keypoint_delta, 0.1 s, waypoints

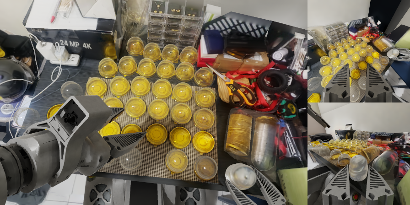R 258 586 12, -42 38 82, 89 0 45, 72. L -48 433 124, 47 77 44, 69 0 -73, 67. Camera 611, 2 93 38, 100 -2 0

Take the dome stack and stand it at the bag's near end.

R499504501502498502494499498 L501499500499501500498501500
